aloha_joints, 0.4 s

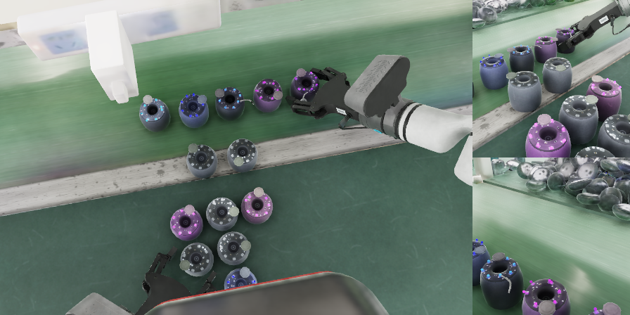R joints 30 92 -161 -46 -143 25 207, 445 -178 23, 63 50 -59, 62 -78 0, 64. L joints 35 -101 144 95 41 7 -42, 174 71 46, 60 -53 -60, -67 -74 -1, 64. Camera 118 8 783, 28 -5 -96, -18 -98 0
[0.619, -1.755, 2.520, 1.660, 0.717, 0.125, -0.741, 0.98, 0.527, 1.602, -2.806, -0.800, -2.498, 0.430, 3.620, 0.97]

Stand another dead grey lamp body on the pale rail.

[0.593, -1.838, 2.485, 1.542, 0.720, 0.183, -0.722, 0.85, 0.454, 1.484, -2.762, -1.005, -2.493, 0.361, 3.558, 1.00]
